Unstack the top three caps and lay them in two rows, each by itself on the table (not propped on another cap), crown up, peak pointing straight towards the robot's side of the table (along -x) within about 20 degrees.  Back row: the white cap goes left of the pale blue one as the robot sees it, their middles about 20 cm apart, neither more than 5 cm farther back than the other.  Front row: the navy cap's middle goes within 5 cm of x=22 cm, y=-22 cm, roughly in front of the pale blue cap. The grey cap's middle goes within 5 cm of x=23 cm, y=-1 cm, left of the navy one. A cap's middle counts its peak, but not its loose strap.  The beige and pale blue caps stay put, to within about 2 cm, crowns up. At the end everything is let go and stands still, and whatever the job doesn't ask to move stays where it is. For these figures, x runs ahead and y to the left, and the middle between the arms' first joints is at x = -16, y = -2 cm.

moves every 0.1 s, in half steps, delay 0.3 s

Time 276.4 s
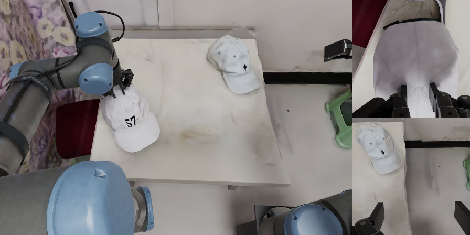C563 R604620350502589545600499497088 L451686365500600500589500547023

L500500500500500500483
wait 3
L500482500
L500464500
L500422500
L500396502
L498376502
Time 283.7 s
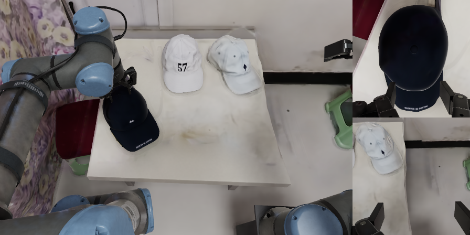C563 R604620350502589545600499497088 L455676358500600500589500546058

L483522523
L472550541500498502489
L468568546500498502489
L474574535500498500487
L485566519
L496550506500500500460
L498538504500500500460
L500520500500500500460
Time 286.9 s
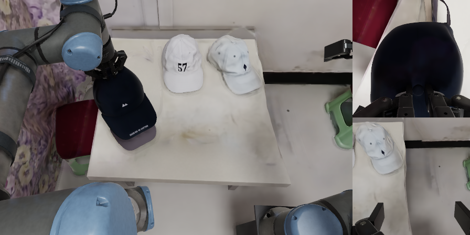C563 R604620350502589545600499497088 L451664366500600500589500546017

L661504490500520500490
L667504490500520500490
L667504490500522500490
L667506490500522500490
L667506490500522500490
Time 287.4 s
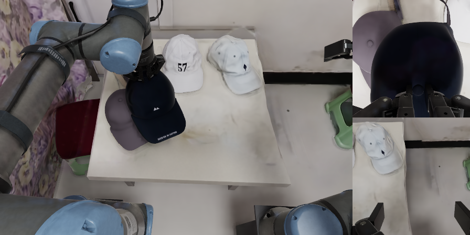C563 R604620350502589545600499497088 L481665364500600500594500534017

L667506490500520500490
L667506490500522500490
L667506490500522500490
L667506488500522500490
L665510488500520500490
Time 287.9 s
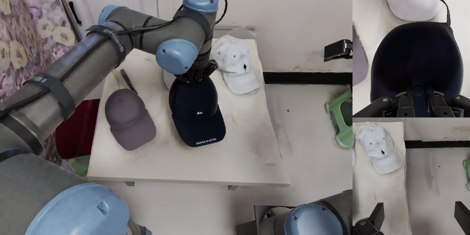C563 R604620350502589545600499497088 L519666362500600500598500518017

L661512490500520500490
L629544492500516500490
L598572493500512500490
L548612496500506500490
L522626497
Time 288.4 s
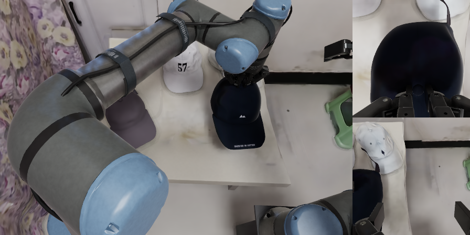C563 R604620350502589545600499497088 L556668360500600500600500501017

L500608500
L500580500
L500550500
L500544500
L500524500500500500527
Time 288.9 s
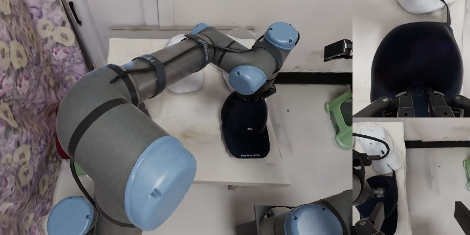C563 R604620350502589545600499497088 L565690359500600500600500497017

L500512500500500500527
L498502498500500500527
L500502498500500500519
L500500500500500500506
hold
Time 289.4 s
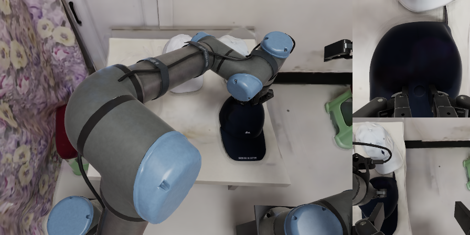C563 R604620350502589545600499497088 L565697359500600500600500497031

hold
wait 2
L498480500
L500460500
L494420502
L488396501
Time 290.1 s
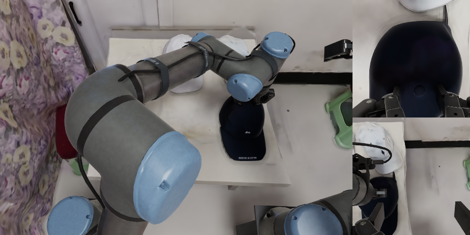C563 R604620350502589545600499497088 L565697359500600500600500497043

L458396502500496500506
L432416501500492500506
L390456501500484500507
L368482499500482500500
L348506501500478500500
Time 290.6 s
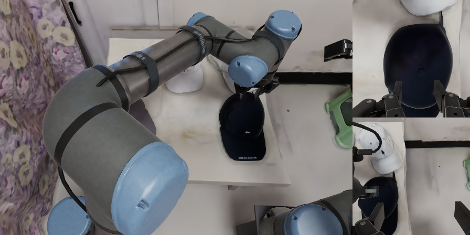C563 R604620350502589545600499497088 L561679359500600500600500498046

L344510500500480500500
L340512500500478500500
L340510500500480500500
L342512500500478500505
L342512498500480500505
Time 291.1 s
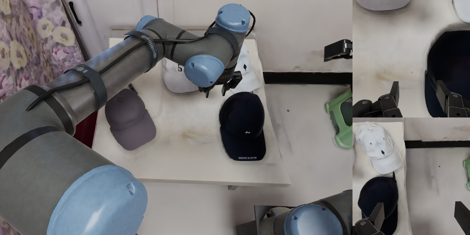C563 R604620350502589545600499497088 L530676359499600499599501513050

L340512500500478500507
L340512500500480500500
L340512500500478500500
L342512498502480500500
L350512499502480500500
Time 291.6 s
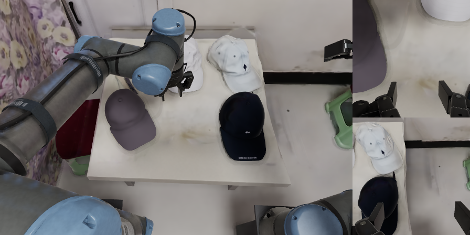C563 R604620350502589545600499497088 L494679359499600499596501530056

L360512499500482500500
L396508499500486500500
L426506498500490500500
L468504498
L486502501
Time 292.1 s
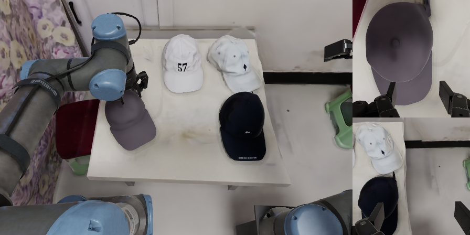C563 R604620350502589545600499497088 L460681358500600499590501544057

hold
hold
L493514512
L489526523
L480554537500502498490
L478572543500502498490
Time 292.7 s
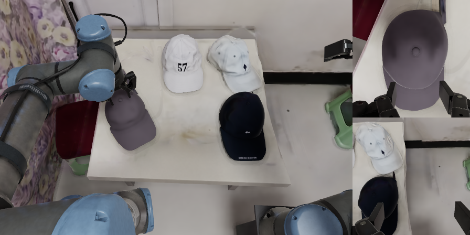C563 R604620350502589545600499497088 L454682358500600500588501547057

L482576531500502498488
L491568518
L498550504500500500460
L498540502500500500460
L500520500500500500460
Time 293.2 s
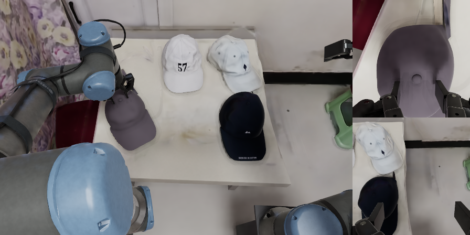C563 R604620350502589545600499497088 L450695366500600500589500546046

L500510498500500500471
L500502500500500500483
L500500500500500500483
L500500500500500500483
hold
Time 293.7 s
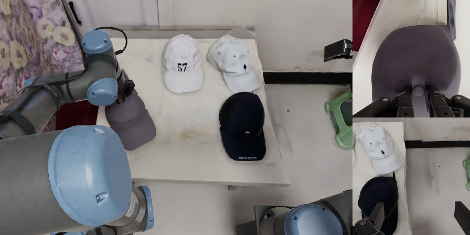C563 R604620350502589545600499497088 L450701366500600500589500546017

L500486500
L500470500
L500436500
L498414500
L498398502
L498402502
L500422502
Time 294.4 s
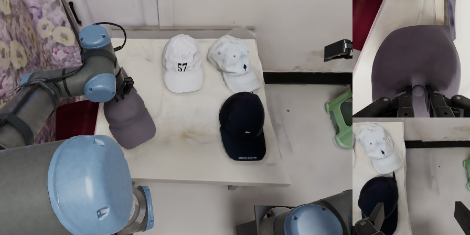C563 R604620350502589545600499497088 L450694366500600500589500546017

L500446500
L500474500
L500488500
hold
hold
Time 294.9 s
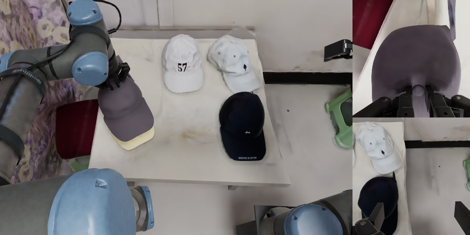C563 R604620350502589545600499497088 L450677366500600500589500546017

L518498499500504500490
L538500498500510500490
L582502494500520500490
L608504493500528500490
L639502491500534500490
L647502491500536500490
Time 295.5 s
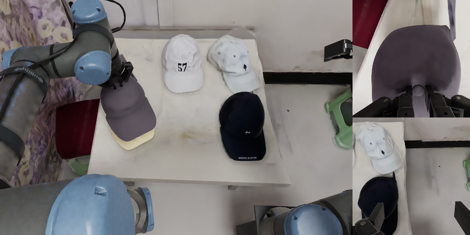C563 R604620350502589545600500497088 L454676366500600500591500542017

L655502490500538500490
L655504492500538500490
L651506489500538500490
L649510489500538500490
L621538492500532500490
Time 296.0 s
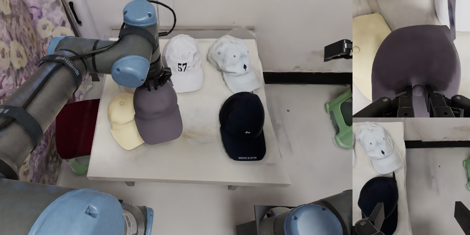C563 R604620350502589545600500497088 L485677364500600500599500516017

L592566495500524500490
L548594496500512500490
L524604497
L504588498
L502566498
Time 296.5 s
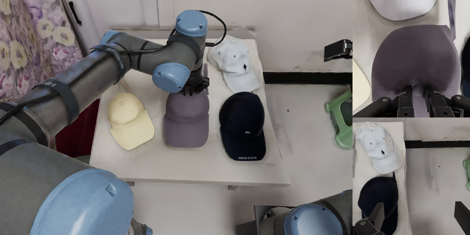C563 R604620350502589545600500497088 L513684362500600500600500492017

L500542498
L500538500
L500522500500500500527
L500510500500500500527
L500500498500500500527
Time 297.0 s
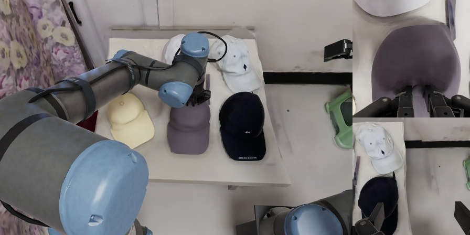C563 R604620350502589545600500497088 L515700362500600500600500491017

L500500498500500500519
L500500498500500500506
hold
hold
hold
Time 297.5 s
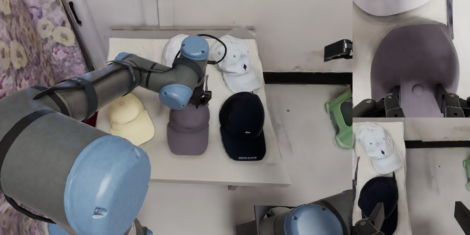C563 R604620350502589545600500497088 L515702362500600500600500491044

L500478500
L500456500
L500406502
L500376502
L488354505500500500504
L474360505
L435382511500498500508
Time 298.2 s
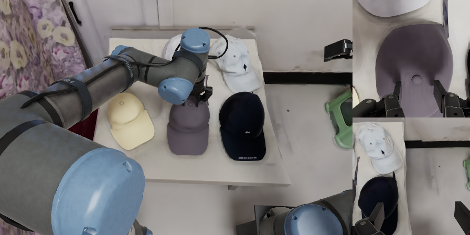C563 R604620350502589545600500497088 L515692361500600500600500491043

L407404513
L369434518500496500506
L353446519
L339456520500496500506
L339456520500496500500
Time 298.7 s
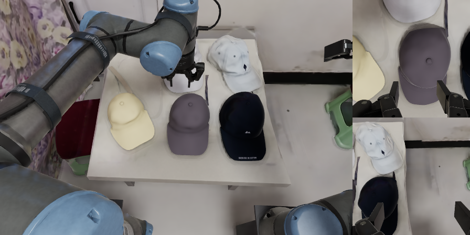C563 R604620350502589545600500497088 L502665363500600500600500492051

L347460518500496500506
L357462517500496500500
L393470513
L423478510
L466490504
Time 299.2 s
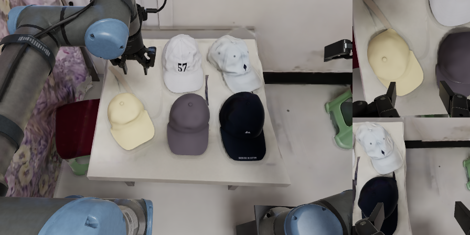C563 R604620350502589545600500497088 L468655367500600500600500495058

L484494503
hold
hold
hold
hold
